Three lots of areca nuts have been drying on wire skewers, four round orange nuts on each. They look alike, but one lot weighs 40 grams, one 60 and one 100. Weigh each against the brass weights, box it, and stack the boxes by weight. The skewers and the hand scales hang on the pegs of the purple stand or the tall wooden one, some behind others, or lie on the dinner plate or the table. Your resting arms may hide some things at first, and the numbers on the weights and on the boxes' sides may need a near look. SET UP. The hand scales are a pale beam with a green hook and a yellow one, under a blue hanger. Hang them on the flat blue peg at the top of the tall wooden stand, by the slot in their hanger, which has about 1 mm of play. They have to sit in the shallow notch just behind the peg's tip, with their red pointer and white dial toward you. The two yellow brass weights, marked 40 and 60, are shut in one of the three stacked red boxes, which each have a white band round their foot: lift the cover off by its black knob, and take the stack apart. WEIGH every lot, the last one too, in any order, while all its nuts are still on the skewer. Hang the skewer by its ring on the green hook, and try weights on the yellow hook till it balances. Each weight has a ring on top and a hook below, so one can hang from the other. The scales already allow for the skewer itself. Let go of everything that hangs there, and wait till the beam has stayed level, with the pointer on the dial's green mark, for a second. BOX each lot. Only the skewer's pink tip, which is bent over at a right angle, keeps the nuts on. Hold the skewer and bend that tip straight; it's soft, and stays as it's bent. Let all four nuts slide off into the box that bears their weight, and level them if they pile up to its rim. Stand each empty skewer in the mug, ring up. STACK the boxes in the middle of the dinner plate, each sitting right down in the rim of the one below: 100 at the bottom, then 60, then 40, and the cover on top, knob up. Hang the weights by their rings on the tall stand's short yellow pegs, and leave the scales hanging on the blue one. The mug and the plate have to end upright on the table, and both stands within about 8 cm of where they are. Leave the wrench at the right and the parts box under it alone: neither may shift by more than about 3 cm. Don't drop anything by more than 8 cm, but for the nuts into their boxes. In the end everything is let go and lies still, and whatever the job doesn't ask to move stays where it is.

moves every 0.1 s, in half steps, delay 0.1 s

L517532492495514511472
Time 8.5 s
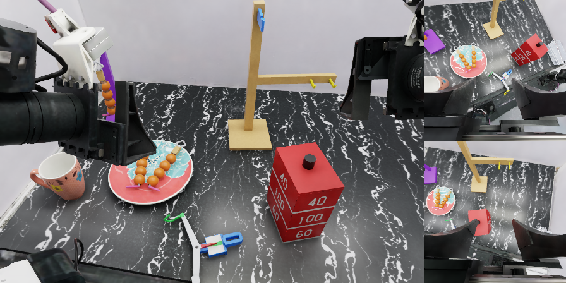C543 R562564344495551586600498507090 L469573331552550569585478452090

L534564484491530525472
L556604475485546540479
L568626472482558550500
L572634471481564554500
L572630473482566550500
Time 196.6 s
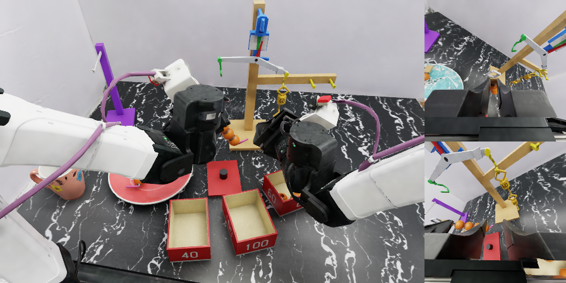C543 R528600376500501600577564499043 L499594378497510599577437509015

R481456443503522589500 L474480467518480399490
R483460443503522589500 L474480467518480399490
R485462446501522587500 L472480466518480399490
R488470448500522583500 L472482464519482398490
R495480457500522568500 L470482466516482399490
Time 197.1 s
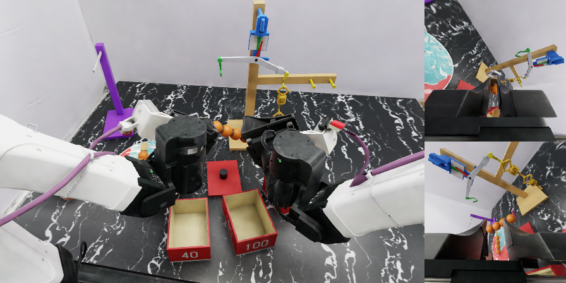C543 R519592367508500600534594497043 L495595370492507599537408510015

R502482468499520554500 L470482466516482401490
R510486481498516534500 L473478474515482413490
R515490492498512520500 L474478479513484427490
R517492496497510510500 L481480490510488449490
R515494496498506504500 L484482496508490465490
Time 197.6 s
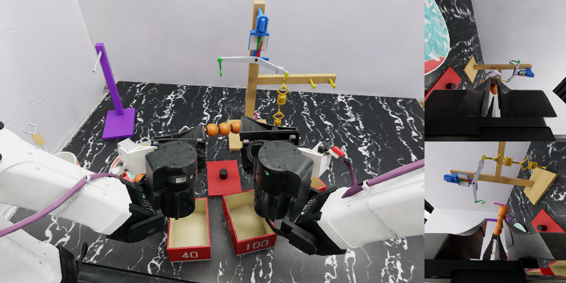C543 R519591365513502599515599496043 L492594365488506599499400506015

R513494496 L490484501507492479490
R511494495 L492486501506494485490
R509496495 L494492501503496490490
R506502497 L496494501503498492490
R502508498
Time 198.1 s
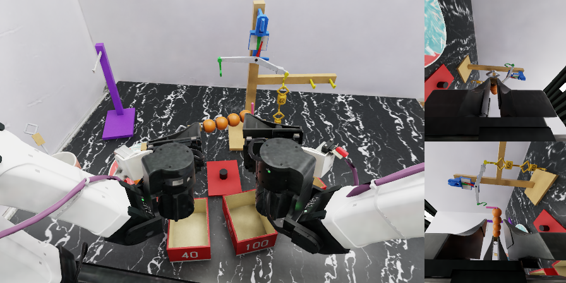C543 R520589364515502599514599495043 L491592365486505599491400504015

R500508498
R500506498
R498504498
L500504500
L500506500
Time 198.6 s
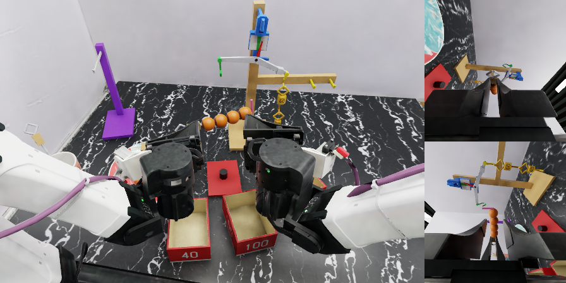C543 R520590364515503599515599495043 L491591365486504599489401503015

L502506500
L502504500
hold
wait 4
R494502515500500498495
R488502531500500498495
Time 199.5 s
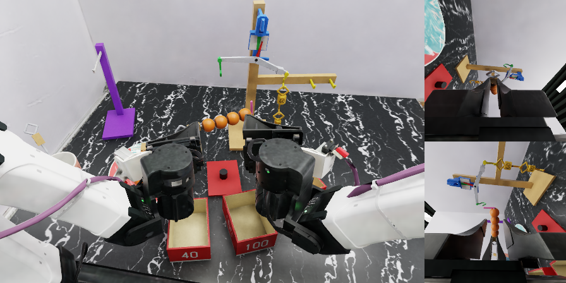C543 R520590364515503599515599495040 L491592365486504599490401503015

R480500544500498496500
R469496553500494496500
R476494551
R480496546
R483502542
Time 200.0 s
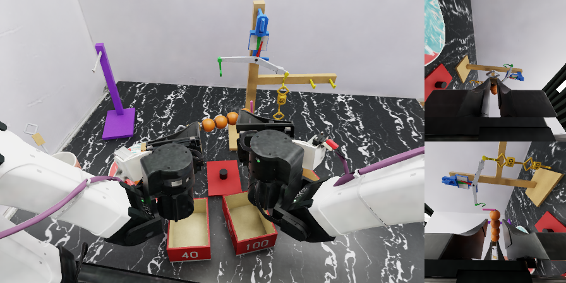C543 R517589370515502599515599495038 L491592365486504599490401503015

R483504540
R498502536
R512500530
R527500527
R531498524
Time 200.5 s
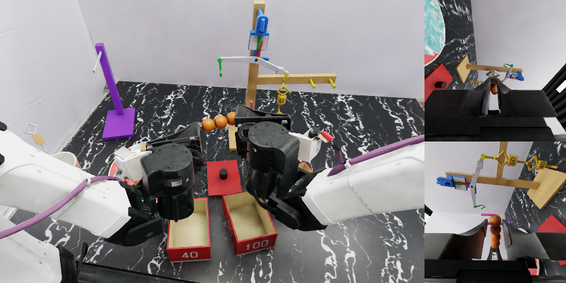C543 R518590375514503599515599495038 L491592365486505599490401503015

R534498520
R540496515
R538494515
R535494512
R525494511
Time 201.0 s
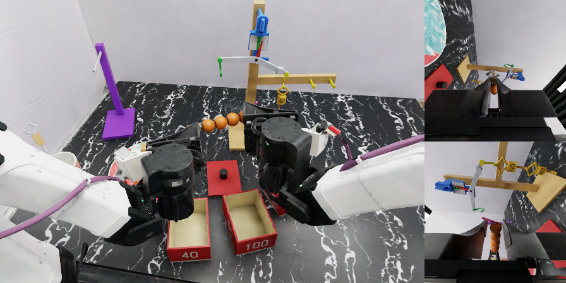C543 R521590377511503599516599495038 L491592365486505599491401503015

R519498508
R519498506
R519496506
R517498506
R513498506
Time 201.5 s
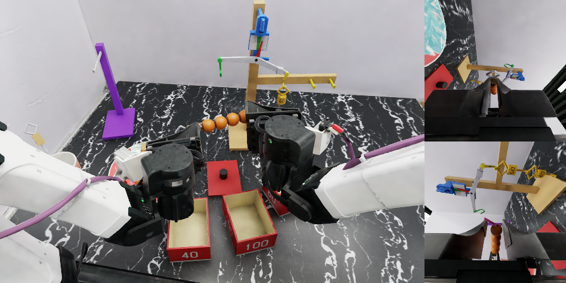C543 R523589377511503599516599495038 L491592365486505599491401503015

R508500503
hold
hold
R494502497
R494502497
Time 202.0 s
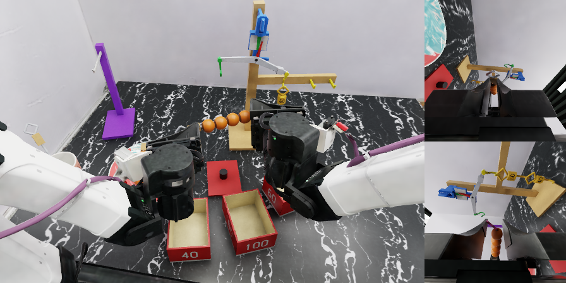C543 R524589378513503599516599495038 L491592365486505599491400503015

R494502497
R496502498
R496502498
hold
R504502500498500500469
R510500503498502500469
R510502503498500500478 L500496502
R500498500
R498496500
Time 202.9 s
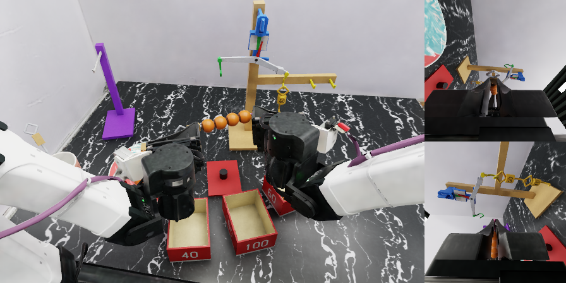C543 R526590378515504599518598493005 L491592365485505599491400503015

R498496500
hold
hold
hold
hold
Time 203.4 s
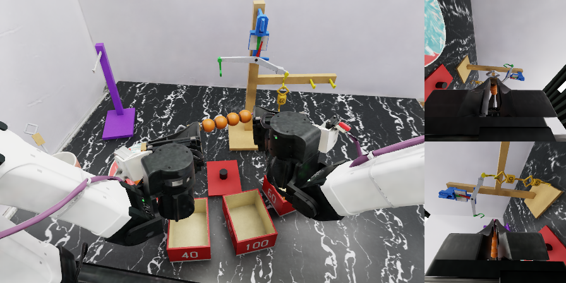C543 R526589378514504599518598494005 L491592365486504599491400503015

hold
hold
hold
hold
R498500502502500502538
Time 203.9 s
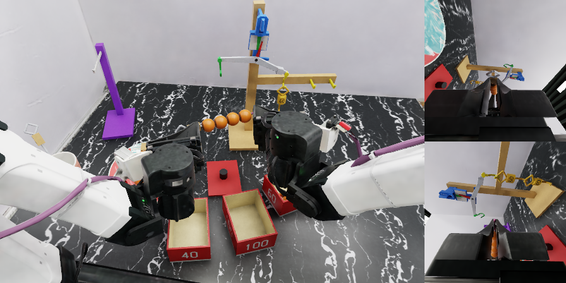C543 R526589378513504599517598494009 L491592365486504599490401503015

R498500502500500500538
R500500502500500500529
L500506498
L500506498497500506490
L500506498497500506490
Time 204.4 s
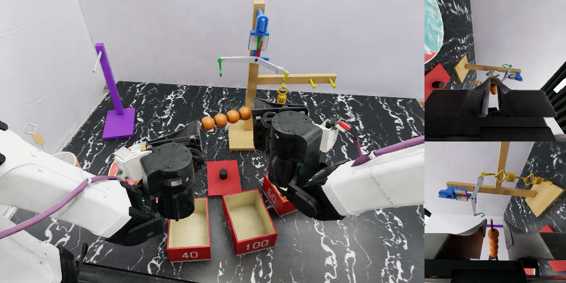C543 R525589378513504599516598494042 L491591365486504599488401502015

L498506500497500506490
R506498483 L498506500497500506490
R512498465 L498504500
R534496438
R552484420502500498500
R555494444501498476500 L498496500
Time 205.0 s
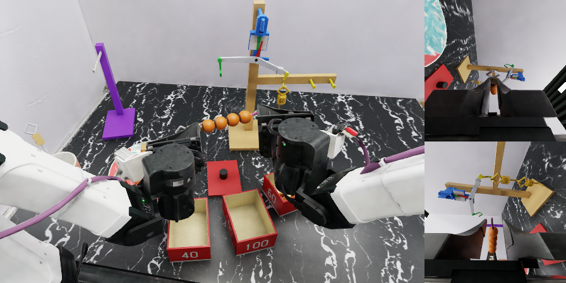C543 R532590370512505599518598493042 L491593365486505599491400504015

R549510478500494452500 L500494500
R530538518493492427500 L501506504500518500490
R522560537489488412500 L505516509496536503490
R511562544489484406500 L508530513493560505490
R502560547490480404500 L509544511491574509490
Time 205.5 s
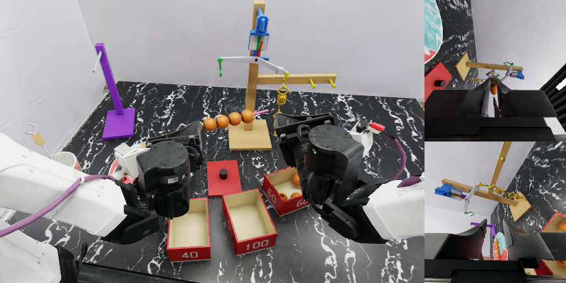C543 R539597371512507599551585488042 L491591367496505600489401505015

R498546550494478405500 L526556503490588513490
R497532556497478407500 L541562495490600515490
R497528558499478407500 L552560486490606513490
R501530559500480405500 L553556478491610511490
R503532557497480407500 L556552471493612509490
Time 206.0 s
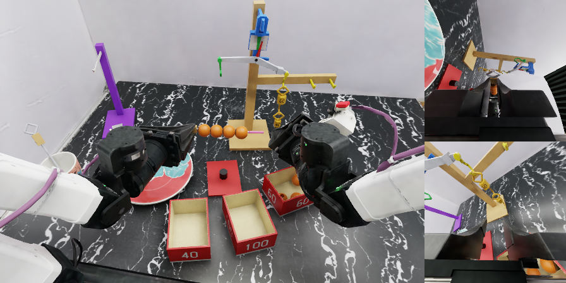C543 R542612380505513599591539490042 L490604371543519588502402520015

R505530557499480407500 L556534469498614504490
R504520549500482421500 L556508473506610503490
R503514541500486434500 L548502472511606505490
R499500528503490458500 L537498464522584515490
R495492522505494474500 L525500461529562524490
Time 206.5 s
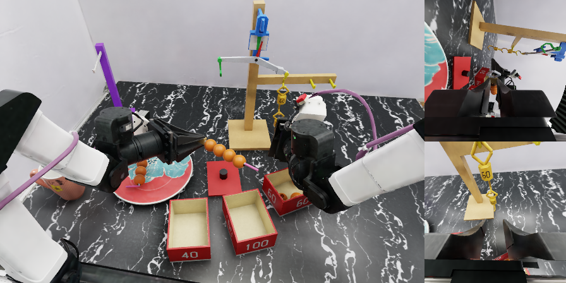C543 R543618386501516599600502498042 L495607372579521557514402517015

R494490515506496487500 L517502458535538528490
R494488515505498493500 L512498465541524529490
R494486515506498497500 L511488473545516528490
R492486515506498499500 L513488479545510526490
R493488511 L507492489538504523490
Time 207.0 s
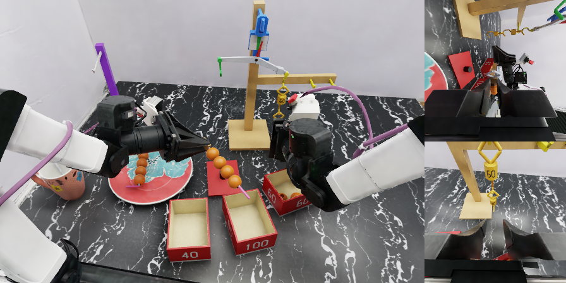C543 R543618387500516599600495500042 L498606365585523547531405491015

R495490507 L503494494530500520490
R498490504 L500494496526498517490
R498490504 L503492494524498517490
R498494502 L505490495522498515490
L505488493522498515490
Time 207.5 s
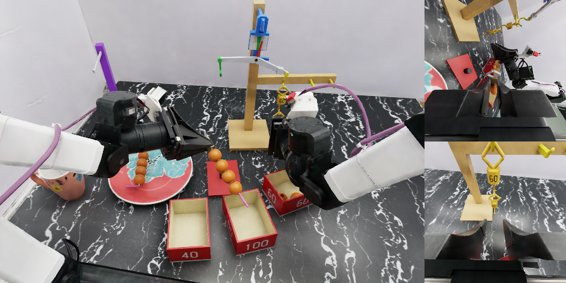C543 R543617388500514599600496501042 L499604363583524550539410478015

L502486496522496515490
L502486496522496515490
L502484498522496515490
L502484498522496515490
L509478491528498518490
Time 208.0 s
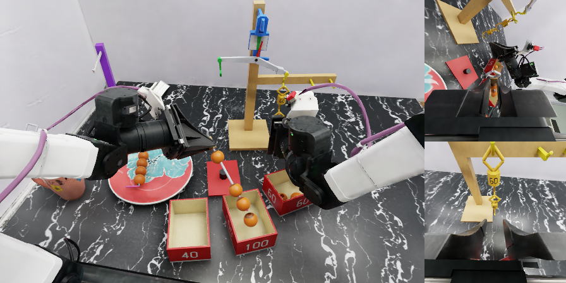C543 R542616388500513599600496501042 L500601360582525552544416470015

L516470482536498521490
L521464476541498525490
L519464476545494528490
L514468482543492529490
L510474485541490529490
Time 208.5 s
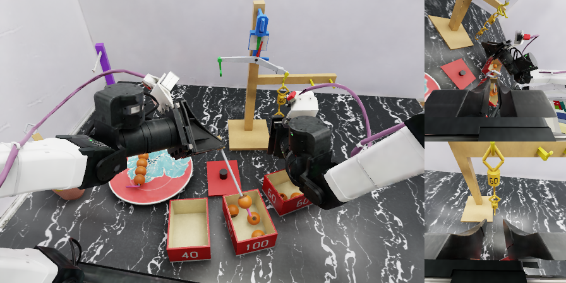C543 R542616388500513599600496501042 L505593352581521554552431449015

L505482495531490524490
L500490502524488521490
L497492508518488516490
L499490506514490514490
L499474506515492512490
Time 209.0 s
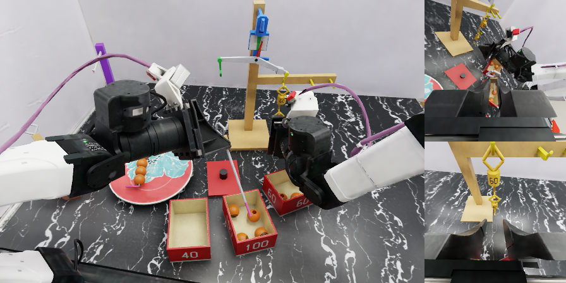C543 R542616388500513599600496501042 L507591349579521558558441443015

L499458506513494510490
L497466510511494507490
L497482510507494507490
L495506507505496509490
L497514508503496508490
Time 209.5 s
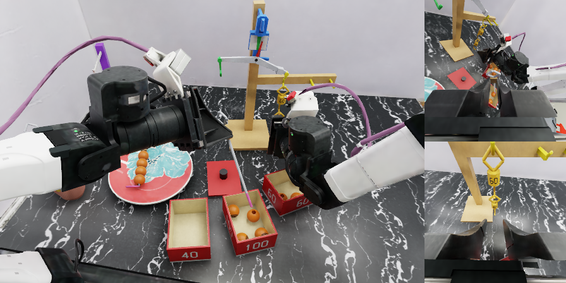C543 R542616388500513599600496501042 L507585349578520560559445441015

L499508510503496506490
L499506510503496504490
L499504508
L501504506
L501502504
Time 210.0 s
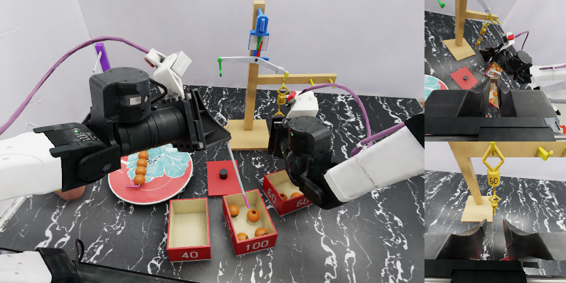C543 R542616388500513599600496501042 L506585350576521561562447442015

hold
hold
L502496500
hold
hold
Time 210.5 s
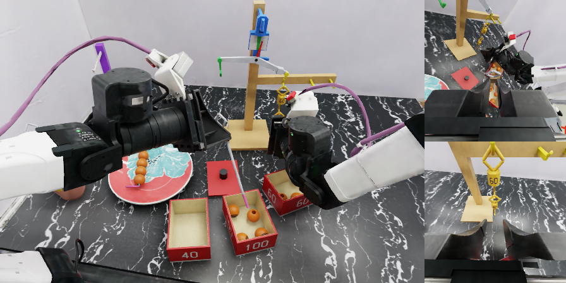C543 R542616388500513599600496501042 L507586350576522561562448442015

hold
L502470500
L502442500
L463436508501488506490
L424452513500476514490
L371488516497462526490
L336506522496450532490
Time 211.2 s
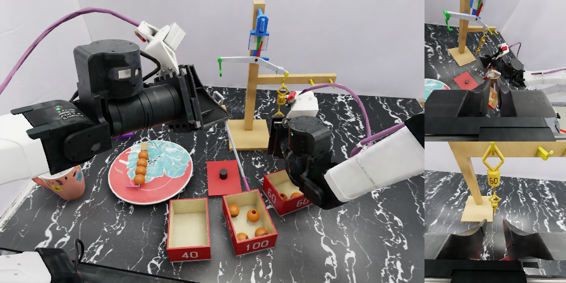C543 R542616388500513599600496501042 L498573353569520570568451446015

L320512524496446536490
L318516522493444537490
L320520520493446539490
L322520518491446539490
L325520515491448539490
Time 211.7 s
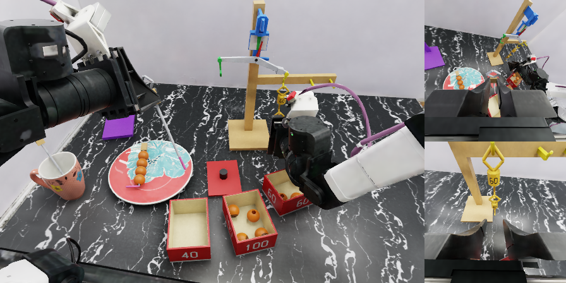C543 R542616388500513599600496501042 L468570359538526589589464472015

L327516513491448537490
L331510511493450537490
L334506510494452535490
L336500510496454534490
L337494512498454532490
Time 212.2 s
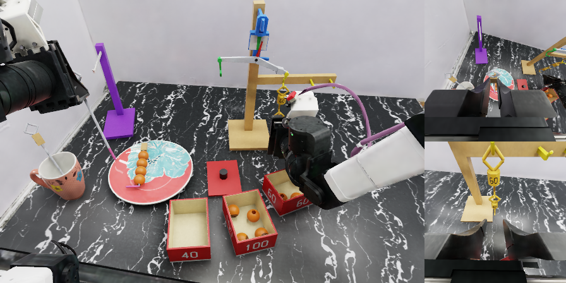C543 R542617388500514599600496501042 L429568363491530595598486514015

L357502515496462530490
L377502519499468526490
L424524513502482518490
L463544506506492513490
L490574499505500507490
